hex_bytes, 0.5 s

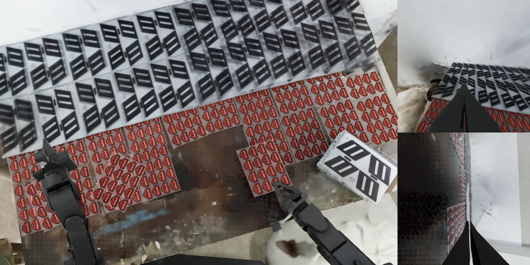R 235 1296 209, -63 19 75, -7 -98 19, 1. L -405 1114 293, -42 18 89, 91 0 42, 0. Camera 1373, 0 96 28, 100 0 0

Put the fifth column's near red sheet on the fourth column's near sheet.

50E8A09C48C880F857FFF800800800800800800FFF
